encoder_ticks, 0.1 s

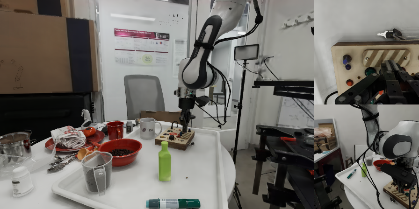R joints -29 40 2 -123 -7 164 -17, 497 -231 64, 1 0 -100, 6 100 0, 0. Camera 335 482 322, 40 -90 -18, -92 -40 1
1724,2508,2075,650,1969,3917,1852,0

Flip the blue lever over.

1728,2528,2074,683,1967,3901,1852,0
